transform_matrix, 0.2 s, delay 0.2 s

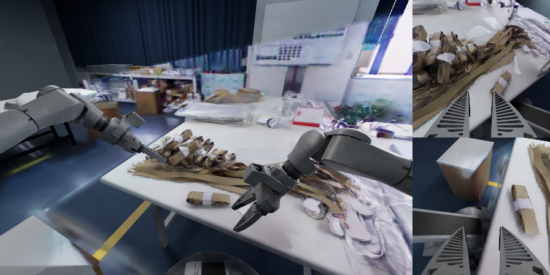R 137 -78 108, 5 54 -84, 100 -9 0, 72. L 348 216 209, 25 -63 -73, -82 -54 19, 48. Base. Camera -239 24 607, 89 0 -46, -1 -100 -1
right matrix: 0.075 0.996 0.049 0.137 0.835 -0.090 0.543 -0.078 0.546 0.000 -0.838 0.108; gripper: 0.072
left matrix: 0.516 -0.819 0.249 0.348 -0.553 -0.541 -0.633 0.216 0.654 0.189 -0.733 0.209; gripper: 0.048
base: 0.000 0.000 0.000

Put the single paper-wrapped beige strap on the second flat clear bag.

right matrix: 0.076 0.996 0.049 0.137 0.835 -0.090 0.543 -0.078 0.545 0.000 -0.838 0.108
left matrix: 0.517 -0.819 0.250 0.348 -0.553 -0.542 -0.633 0.216 0.654 0.189 -0.733 0.209
base: 0.020 0.001 0.005
